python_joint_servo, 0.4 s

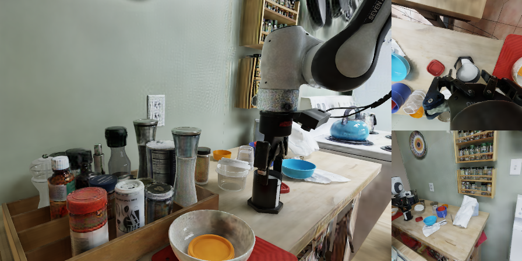R joints 7 1 33 -151 -3 153 32, 326 275 73, 0 -1 -100, -17 99 -1, 88. Camera 42 780 292, 73 -66 -19, -66 -75 3
arm.servo_j([0.123, 0.013, 0.576, -2.643, -0.046, 2.670, 0.555])
arm.gripper.move(0.088)

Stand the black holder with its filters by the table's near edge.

arm.servo_j([0.118, 0.046, 0.573, -2.629, -0.058, 2.676, 0.568])
